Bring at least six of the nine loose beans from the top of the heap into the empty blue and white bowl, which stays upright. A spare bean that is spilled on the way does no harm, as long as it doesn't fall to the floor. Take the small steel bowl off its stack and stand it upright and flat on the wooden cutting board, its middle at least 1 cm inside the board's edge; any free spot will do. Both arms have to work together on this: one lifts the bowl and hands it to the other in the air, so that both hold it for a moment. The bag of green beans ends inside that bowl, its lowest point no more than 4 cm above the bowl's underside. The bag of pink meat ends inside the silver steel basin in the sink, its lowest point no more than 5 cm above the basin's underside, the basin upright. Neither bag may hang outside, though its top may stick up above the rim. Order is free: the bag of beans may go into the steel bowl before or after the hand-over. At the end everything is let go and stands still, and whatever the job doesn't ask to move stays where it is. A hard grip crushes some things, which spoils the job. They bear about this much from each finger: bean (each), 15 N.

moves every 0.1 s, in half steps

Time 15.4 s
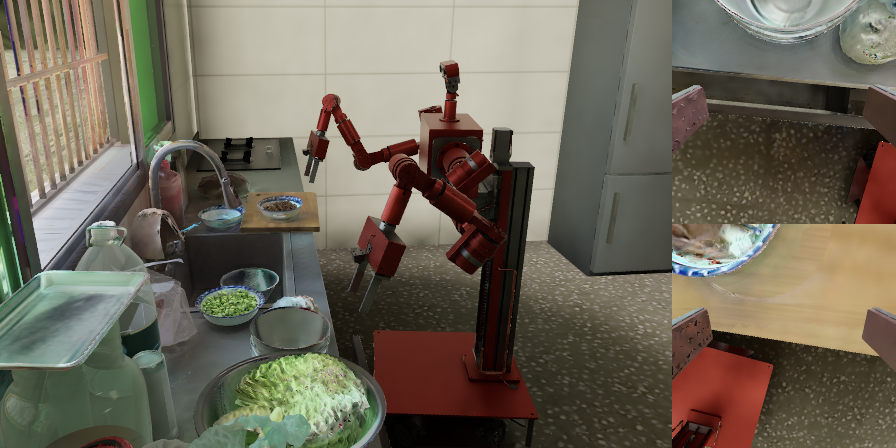C520 R471660817475597495477499597094e526642819 L511657551466594493479499598094e588625571 E500512

B516490493
B516489493
B516489493
B516489493
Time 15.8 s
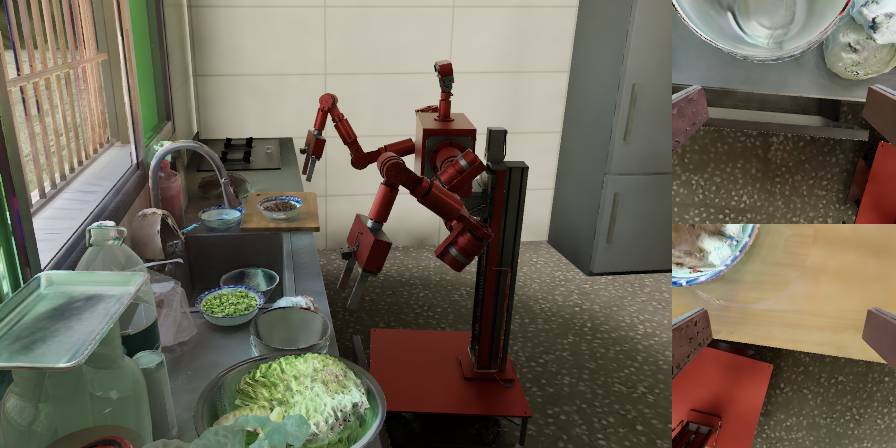C520 R468660822474597495479499598094e523642823 L504657555466594494480499598094e581625574 E500512

B516489493
B515489493
B515489494
B516489494
